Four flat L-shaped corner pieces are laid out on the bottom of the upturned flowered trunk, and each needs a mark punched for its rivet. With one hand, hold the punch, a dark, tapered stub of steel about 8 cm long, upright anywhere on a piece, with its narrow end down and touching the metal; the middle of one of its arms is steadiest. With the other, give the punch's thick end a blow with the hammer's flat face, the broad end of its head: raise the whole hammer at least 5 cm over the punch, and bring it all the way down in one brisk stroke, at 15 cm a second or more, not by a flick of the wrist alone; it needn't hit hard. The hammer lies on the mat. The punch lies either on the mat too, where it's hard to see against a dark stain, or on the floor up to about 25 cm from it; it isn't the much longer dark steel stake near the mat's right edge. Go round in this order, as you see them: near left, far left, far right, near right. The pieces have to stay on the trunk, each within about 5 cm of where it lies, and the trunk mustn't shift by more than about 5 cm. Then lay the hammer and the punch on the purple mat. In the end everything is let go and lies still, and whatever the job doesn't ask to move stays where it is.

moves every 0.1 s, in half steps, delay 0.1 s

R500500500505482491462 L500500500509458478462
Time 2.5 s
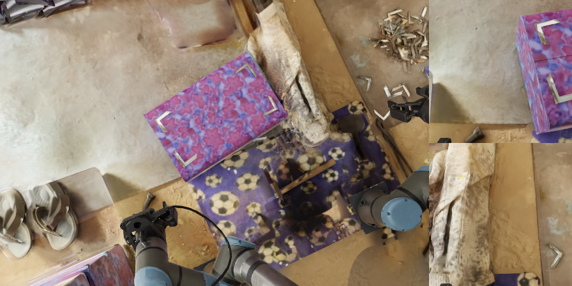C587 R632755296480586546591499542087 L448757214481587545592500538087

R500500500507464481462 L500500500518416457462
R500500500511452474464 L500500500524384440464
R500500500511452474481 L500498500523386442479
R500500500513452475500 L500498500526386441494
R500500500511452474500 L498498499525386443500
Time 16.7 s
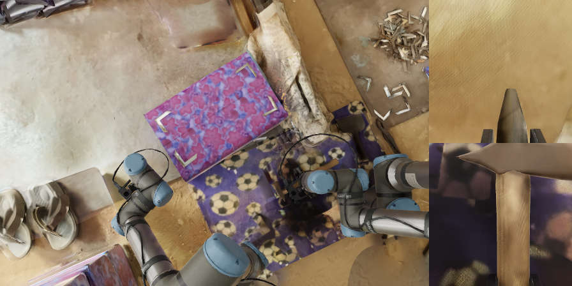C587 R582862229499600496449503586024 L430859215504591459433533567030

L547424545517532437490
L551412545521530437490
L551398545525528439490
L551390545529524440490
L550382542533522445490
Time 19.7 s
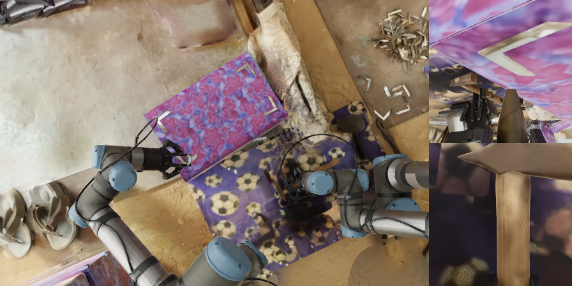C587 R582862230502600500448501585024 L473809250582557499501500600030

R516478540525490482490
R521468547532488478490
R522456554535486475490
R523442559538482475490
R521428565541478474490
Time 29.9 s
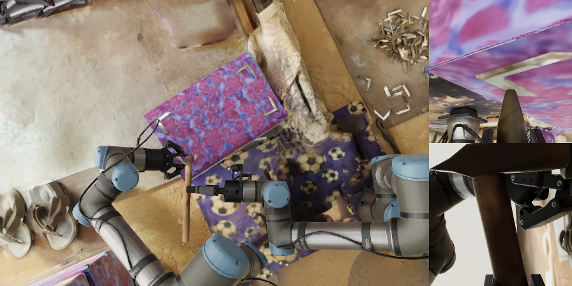C587 R471794225400500505500600496027 L474815250582557499501501600030

R501478498500500500473
R501476498500500500473 L498498499
R501474498500500500475 L498494499
R501470498500500500476 L498488499
R501464498500500500476 L498480499
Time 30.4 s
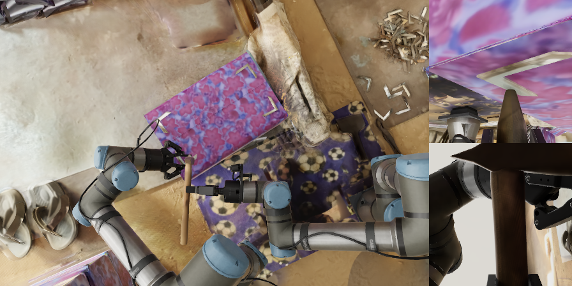C587 R471789225400500505500600496024 L474815250582557499501501600030

R501464498500500500476 L497476501
R501464498 L497474501
R501464498 L497476501
R501476498 L498484499
R501488498 L498492499
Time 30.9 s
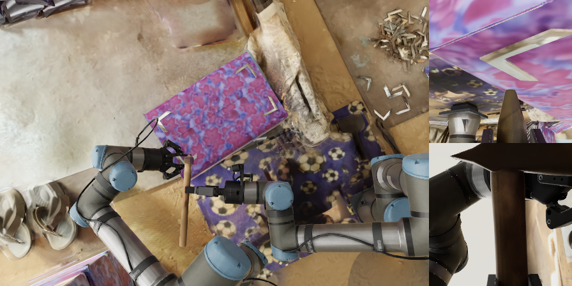C587 R471782225400500505500600496024 L473810250582557499501501600030

hold
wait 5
L484500526502494501490
L443500592501480503490
L396500669500462504490
L370498716498450504490
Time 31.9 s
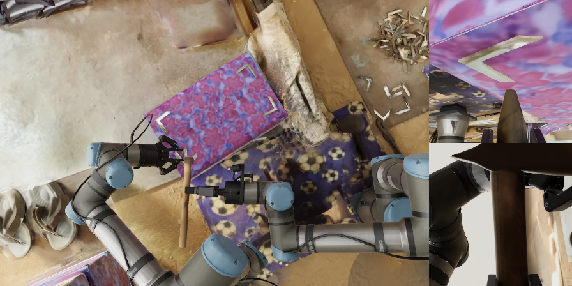C587 R471782225400500505500600496024 L464809264581559508490500600030

L380496706500452500490
L416498645502466496490
L462502568502484496490
L493504517
hold
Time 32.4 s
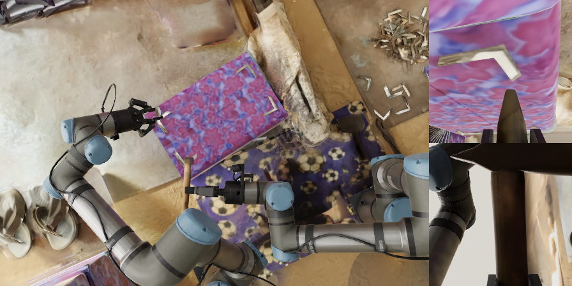C587 R471781225400500505500600496024 L447809292577558527467499594030

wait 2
R493498505
R471488521500496500490
R445478546497492501490
R423468575497488501490
R414464602496488500490
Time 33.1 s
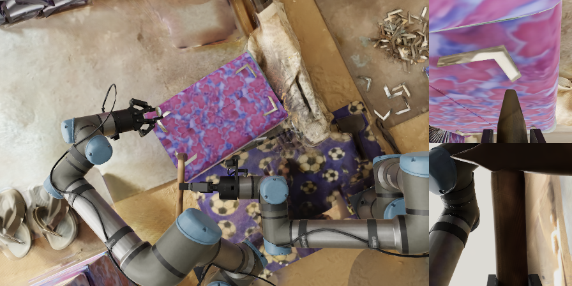C587 R463778232400500501500600495024 L447809292577558527467499594030

R414462627498486499490
R425466644496484498490
R446470652498484499490
R467476650496486500490
R486484637498488499490
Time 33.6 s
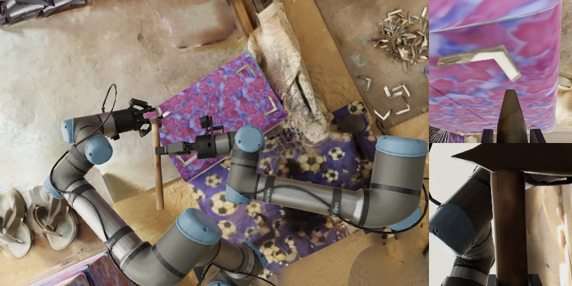C587 R448769263401500489501600494024 L447809292577558527467500594030

R497490611498490499490
R501496572500494500490
R501502532
R500506509
R501504503
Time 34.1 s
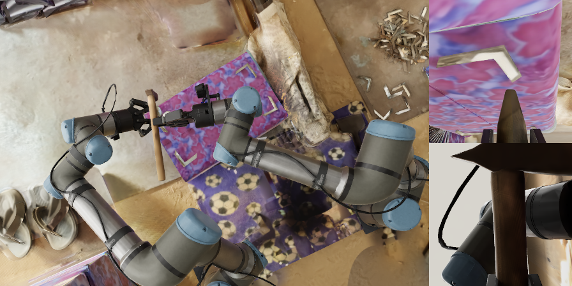C587 R448767277401500484501600493024 L447809292577558527467500594030

R501504503
R501504503
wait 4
L500512500
L498534499
L499542497
L499528497
L498508499
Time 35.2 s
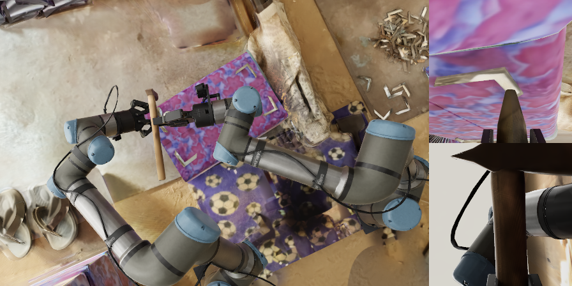C587 R448768278401500484501600493024 L448814292577558527467500594030

L499504497
L499504497
L499504497
L499504497
L499504497
L499502497
L499502497
L499502497
L499502497
L499502497
L499502497
L499502497
R499518493 L499502497
R499558479 L499502497
R502606461 L499502497
R510632446 L499502497
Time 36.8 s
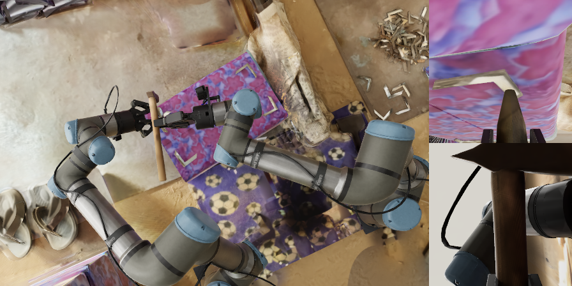C587 R448777275401500484501600493024 L448814292577558527467499594030

R518624444 L499502497
R518586457 L499502497
R511538479 L499502497
R504518493499498497472 L498502499
R501508498499500497471
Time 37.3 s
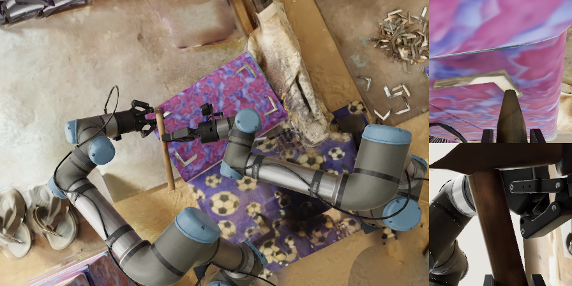C587 R451794267401499484500600493029 L448814292577558527467499594030

R501506498499500497471
R501506498499500497471
R501506498
R501506498
R499506497
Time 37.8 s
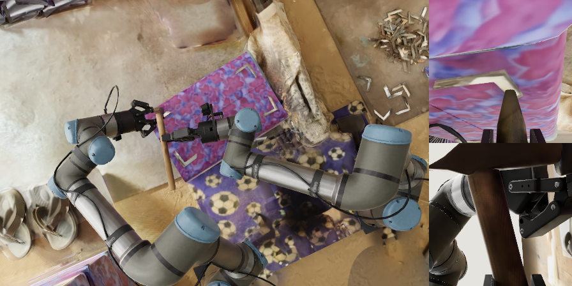C587 R451794267401500484501600493029 L448814292577558527467499594030

R499506497
R501506498
R501506498
R501506498
R501506498
R501506498
R501494498
R499484497
R501484498
R499476497 L498500499
R501474498
R499472497 L498498499
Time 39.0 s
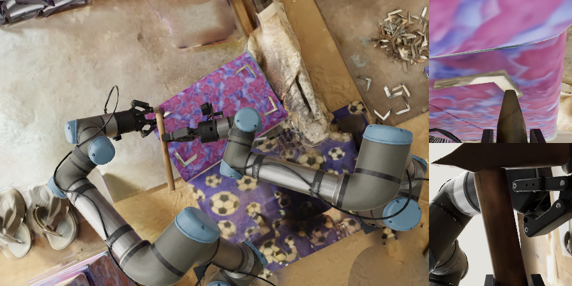C587 R451791267401501484502600493027 L448814292577558527467499594030

R498468499501500503473 L498494499
R498464499501500503475 L498488499
R499458497500500500475 L498480499
R501458498500500500476 L498476499
R499458497 L498472499
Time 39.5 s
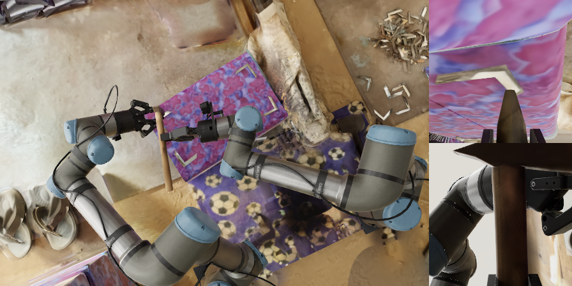C587 R451785267401501484502600493024 L448812292577558527467500594030

R498460499 L498472499
R498472499 L498480499
R500484500 L498488499
R501492498 L498496499
R501492498 L498496499
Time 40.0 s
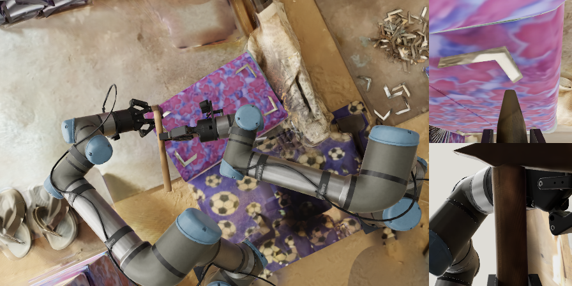C587 R451780267401500484502600493024 L448809292577558527467500595030

R501494498
hold
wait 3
R514498521
R558490575
R622478647500504500490
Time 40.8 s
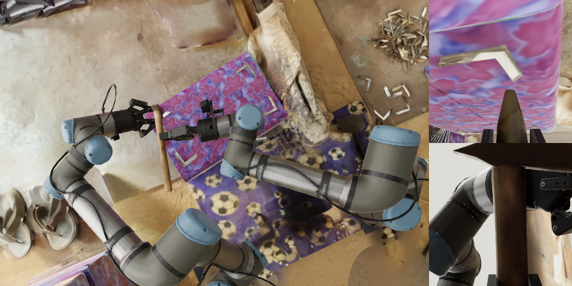C587 R452779269401500484501600493024 L447809292577558527467500594030

R686468698
R731462710502506501490
R660476635
R668478614503504499490
R677478601503504499490
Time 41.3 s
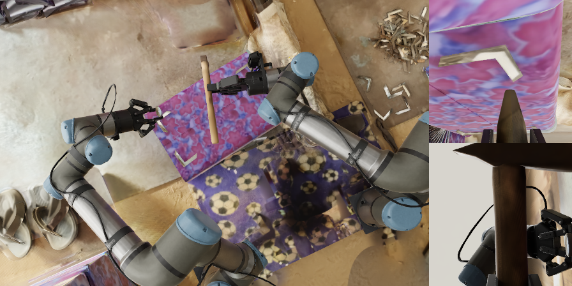C587 R490773306401500487501600493024 L447809292577558527467500594030

R717474617
R644482566
R567494528
R517500507
hold
